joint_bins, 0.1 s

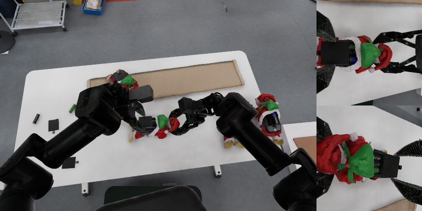R joints -41 -39 52 -87 -6 16 68, 438 -80 59, -10 64 -77, 99 15 0, 47. L joints -47 28 -54 -105 -20 62 -85, 439 37 125, -5 -41 -91, -100 -3 7, 46. Camera 152 -10 922, 41 -2 -91, -1 -100 1

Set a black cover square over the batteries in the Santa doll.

128 128 128 128 128 128 128 8 128 126 127 130 127 128 130 98
